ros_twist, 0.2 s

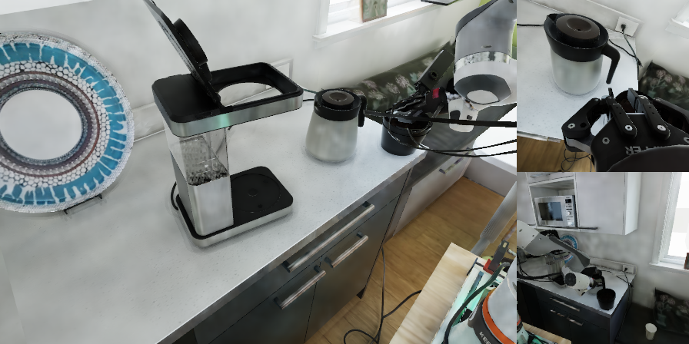R 438 -375 337, 81 -9 -58, 6 -97 24, 33. Camera 127 490 810, 54 -54 -64, -71 -70 0

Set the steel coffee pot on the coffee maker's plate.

twist: {linear: {x: 0.048, y: 0.012, z: -0.016}, angular: {x: 0.20, y: -0.39, z: -0.29}}
gripper: {position: 0.033}
